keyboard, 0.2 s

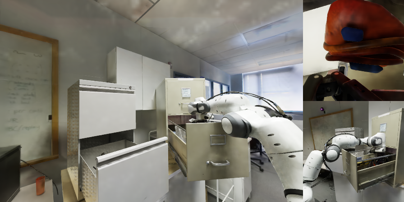R 433 314 959, 10 99 -3, 20 1 98, 84. Camera 538, 0 -3 100, 100 2 0

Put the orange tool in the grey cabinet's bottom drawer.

> f4 x1
